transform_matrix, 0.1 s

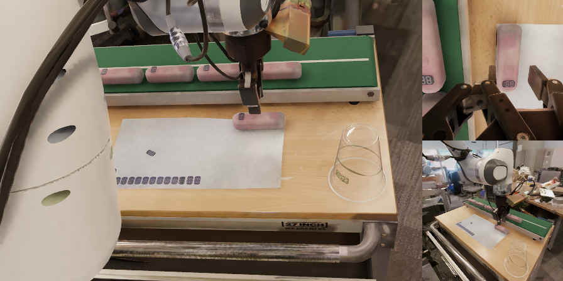R 558 -67 65, 0 0 -100, -100 -2 0, 41. Camera -120 -195 697, 66 22 -72, 15 -98 -16
matrix: 0.016 -1.000 -0.003 0.558 -1.000 -0.016 0.004 -0.067 -0.004 0.003 -1.000 0.065; gripper: 0.041

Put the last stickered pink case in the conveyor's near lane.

matrix: 0.017 -1.000 -0.003 0.556 -1.000 -0.017 0.003 -0.067 -0.004 0.003 -1.000 0.061
